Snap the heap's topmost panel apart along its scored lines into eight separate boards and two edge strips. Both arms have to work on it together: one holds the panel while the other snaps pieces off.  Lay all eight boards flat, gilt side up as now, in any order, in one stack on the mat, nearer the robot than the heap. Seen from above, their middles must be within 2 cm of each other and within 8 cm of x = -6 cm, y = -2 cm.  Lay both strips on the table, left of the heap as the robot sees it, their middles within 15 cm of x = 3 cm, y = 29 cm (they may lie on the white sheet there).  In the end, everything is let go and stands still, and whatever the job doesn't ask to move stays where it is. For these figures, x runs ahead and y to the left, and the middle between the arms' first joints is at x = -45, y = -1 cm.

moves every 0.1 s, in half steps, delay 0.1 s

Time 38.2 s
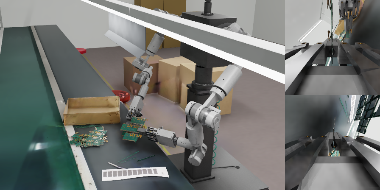C520 R475719691465559427477419446002e508664832 L493702661414500552526586544002e552638580

R501506503
R500500500
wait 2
R500508500
R500516500
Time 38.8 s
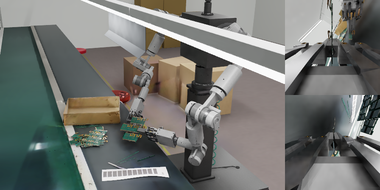C520 R475720692466559427475419447002e509664832 L493702661414500552526586544002e552638580

R500510500500500500514
R500502500500500500512
R500500500500500500510
hold
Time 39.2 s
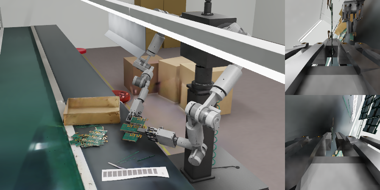C520 R474721691465559427475419447012e510664832 L493702661414500552526586544002e552638580

hold
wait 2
R505500510
R509500522
R510502525
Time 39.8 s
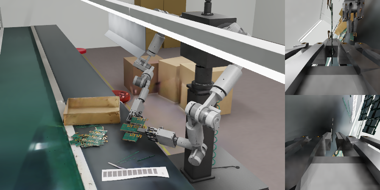C520 R477721693466559427475419447012e510664834 L493702661414500552526586544002e552638580

R510472525502500501508
R511440523500500500508
R526428509496502501506
R539424497494502500500
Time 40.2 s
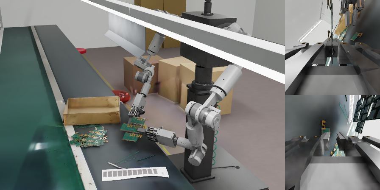C520 R478710697464557426476418448018e513664837 L493702661414500552526586544002e552638580

R546424491492502499500
R545420486491502501500
R534420463491502501500
R525420443491502501500
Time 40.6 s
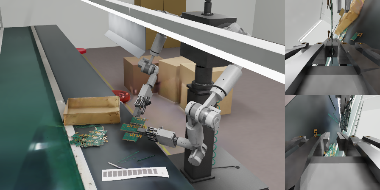C520 R489694693464553423475415453018e519666834 L493702661414500552526586544002e552638580

R511454464
R503488491
hold
hold
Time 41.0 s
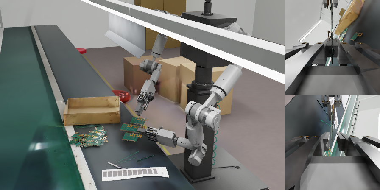C520 R491687687464551422474414456018e521666828 L493702661414500552526586544002e552638580

hold
R496506492
R493510485
R490512481
R490512480
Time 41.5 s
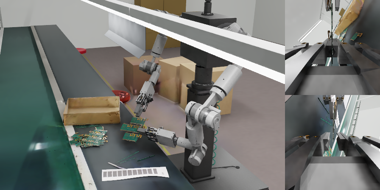C520 R489690686463551423474414455018e520666826 L493702661414500552526586544002e552638580

R491514478
R492512480
R494506492500500500482
R499500497500500500482
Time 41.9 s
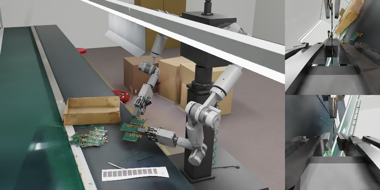C520 R487692682463551423475414455010e519666824 L493702661414500552526586544002e552638580

R500500500500500500491
hold
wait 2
R500500500505494510498
R500498500510488519498
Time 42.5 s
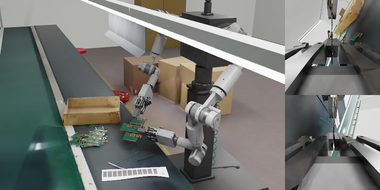C520 R487692682463551423478414454002e518666823 L493702661414500552526586544002e552638580

R498498499512484521498
R498500499511484523498
R499502502511484523498e478496503
R499500502511484523498
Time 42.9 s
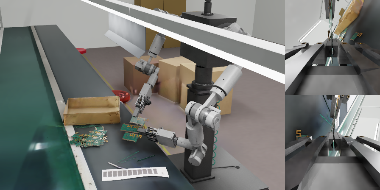C520 R486690681463550422498416446002e511665823 L493702661414500552526586543002e553638580

R497500501511484523498
R497502501512484526498
R494494511507492515498
R490484517
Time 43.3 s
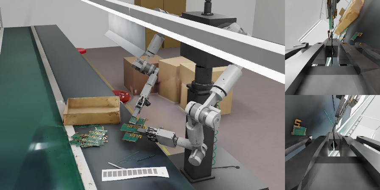C520 R486691683463551423516421440002e506664824 L493702661414500551526586544002e553638580

R495468532
R498454546
R499472527
R500494506
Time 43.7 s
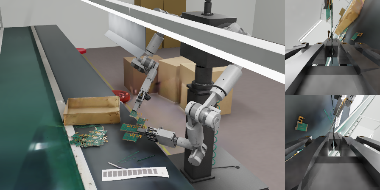C520 R485683689463551422516421441002e505663828 L493702661414500551526586544002e552638580

hold
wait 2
R494516498499502496498e501500503
R483554494497508484498e511502506
R470596494496516471498e520506509
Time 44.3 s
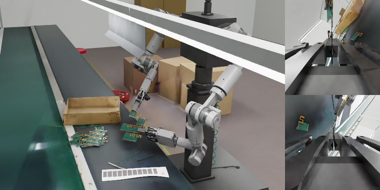C520 R484689688464552423511420441002e506663829 L493702661414500551526586544002e552638580

R464622500494522464498e526506509
R462628512494524464498e528506512
R469612516494520468498e526506509
R482572515497514480498e517504506
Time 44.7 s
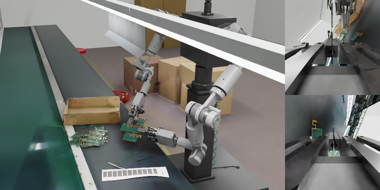C520 R476715691466558426480419445002e510664831 L493702661414500551526586544002e552638580

R494526506498506493498e506502502
hold
hold
hold
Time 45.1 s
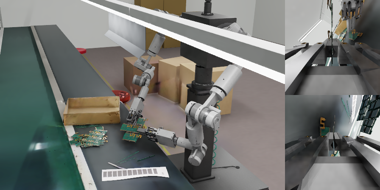C520 R475719692466559427475419446002e512665831 L493702661414500551526586544002e552638580

hold
R500508500
R500516500
R500510500500500500514
R500502500500500500512
R500500500500500500510
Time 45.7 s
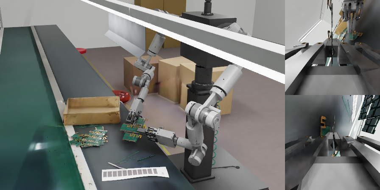C520 R474720691465559427475419446012e512665831 L493702661414500551526586544002e552638580

hold
hold
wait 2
R506500513
R511500523
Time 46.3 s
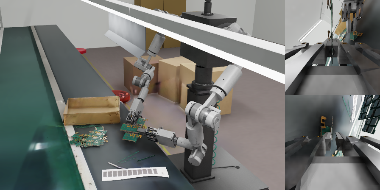C520 R475720692466559427475419447012e512665832 L493702661414500551526586544002e552638580

R513500522
R511470523500500500508
R511442523500500500508
R537430505497502501506
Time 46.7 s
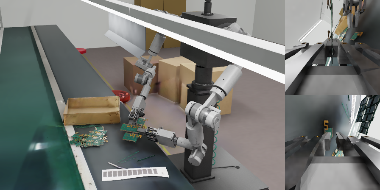C520 R479714697466559426475419447018e516665836 L493702661414500551526586544002e552638580

R563424484494502500500
R575424474492502499500
R573422473491502501500
R550438467492502499500
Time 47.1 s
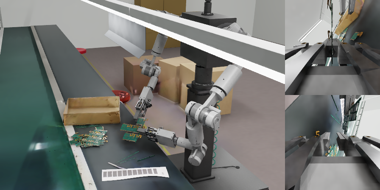C520 R492697692464554424476416452018e524666833 L493702661414500551526586544002e552638580

R531456462494502500500
R524462464
R527458461496500501500
R514476478
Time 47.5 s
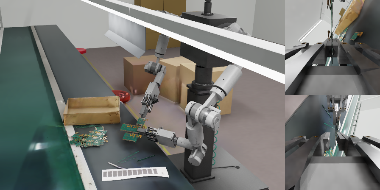C520 R498688685463552423474414455018e531667826 L493702661414500551526586544002e552638580

R504494495
hold
hold
R494506492
R493510485
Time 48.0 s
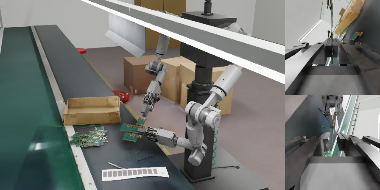C520 R498688683463551422474414456018e532667823 L493702661414500551526586544002e552638580

R492512480
R491514478
R489514477
R490510481
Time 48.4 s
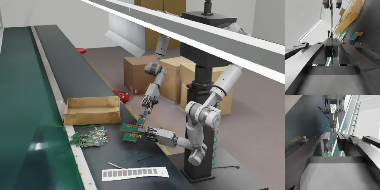C520 R496691679463551423475414455018e531667820 L493702661414500551526586544002e552638580

R496504492500500500482
R501500498501500498482
R500500500501500498491
hold
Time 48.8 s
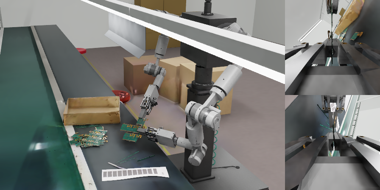C520 R495692678463552423474414455002e530667819 L493702661414500551526586544002e552638580

hold
hold
R500502500495508490498
R499504502490514481498
R501506503489514477498
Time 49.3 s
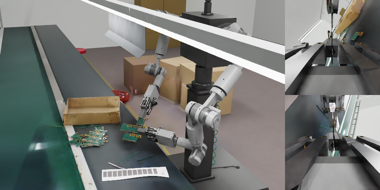C520 R495692678463551423467415459002e533667819 L492701661414500551526586544002e552638580

R503504503489516477498
R501504503489516477498
R501504503487514476498e511500504
R503504503487516476498e509500505
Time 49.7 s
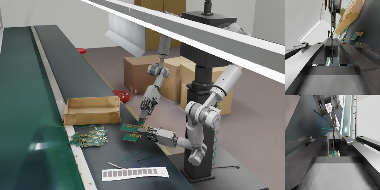C520 R496693679463552423447420472002e539667819 L492701661414499551526586544002e552638580

R501504503489516477498
R497492508494508487498
R493482514
R493466531
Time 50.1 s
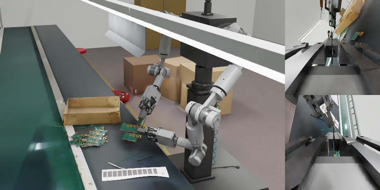C520 R495690680463550422438424481002e540667821 L492701661414499551526586544002e552638580

R498454546e485502531
R501472528e487500519
R500496506
hold
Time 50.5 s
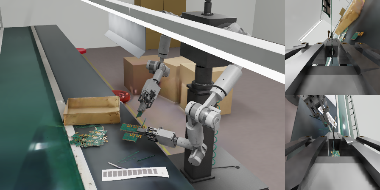C520 R495685685463550422438424481002e537667824 L492701661414499551526586544002e552638580

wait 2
R497518497504494506498e478502503
R483564494516478521498e433502514
R453616500525466537498e387496525
R416640521529466542498e365486533
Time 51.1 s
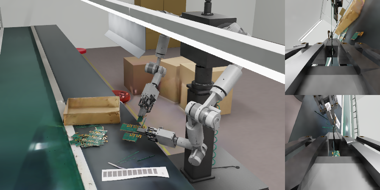C520 R491699685467554423453419464002e526666827 L492701661414499551526586544002e552638580

R393626538529474538498e377478528
R414580533521486524498e418482515
R460528516509496510498e468492506
R493502502
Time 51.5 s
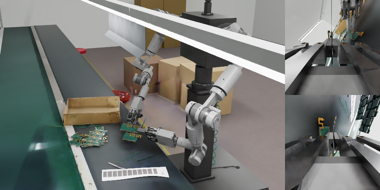C520 R474718692465559428474420446002e508664832 L492701661414499551526586544002e552638580

hold
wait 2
R500508500
R500516500
R500512500500500500514
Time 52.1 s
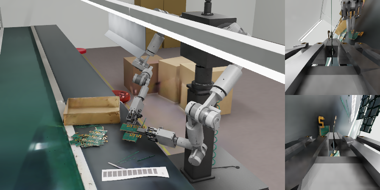C520 R474719692465559427475419446002e507664831 L492701661414499551526586544002e552638580

R500502500500500500512
R500500500500500500510
hold
hold
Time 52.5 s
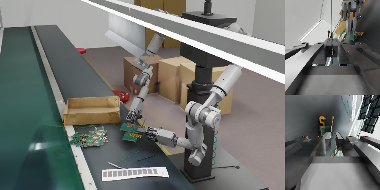C520 R474719691465559427475419446012e508664832 L492701661414499551526586544002e552638580

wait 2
R505500510
R510500520
R510500525
R510472525500500500508
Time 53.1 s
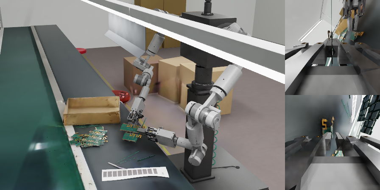C520 R477719694466559427475419446012e509664834 L492701661414499551526586544002e552638580

R511442523500500500508
R504440495496500501506
R497448467491502501500
R496448456491502501500
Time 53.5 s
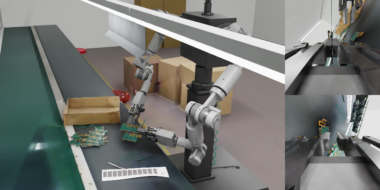C520 R478708694465557426475418449018e509663835 L492701661414499551526586544002e552638580

R497448454491502501500
R495448449492502499500
R492448444492502499500
R494468468
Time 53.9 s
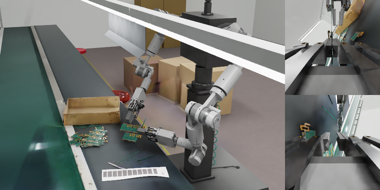C520 R477696683464552423475415455018e509664828 L492701661414499551526586544002e552638580

R498492493
hold
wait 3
R497506490
R494512481
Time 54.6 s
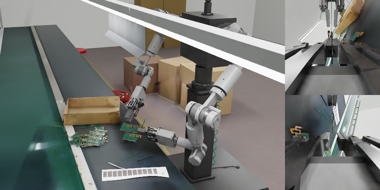C520 R476696682463552423474414455018e508664824 L492701661414499551526586544002e552638580

R495508485
R495506485
R492512482
R490510480
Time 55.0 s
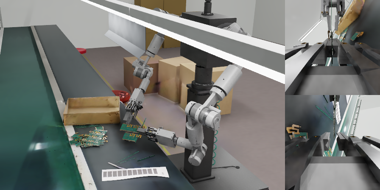C520 R474698678463552423474414455018e508664821 L492701661414499551526586544002e552638580

R492510482
R494506487
R498502495500502500482
R501500498500502500482
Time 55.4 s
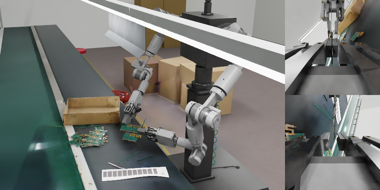C520 R473699675463551423474414455010e507664819 L492701661414499551526586544002e552638580

R502500501500500500491
hold
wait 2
R500500500505494510498
R498500499510486520498
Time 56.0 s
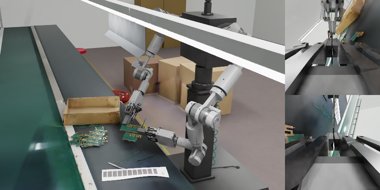C520 R473700675462551423477414454002e506663818 L493702661414500551526586544002e552638580

R498500499511484523498
R497500501511484523498
R497500501511484523498
R497500501512484526498
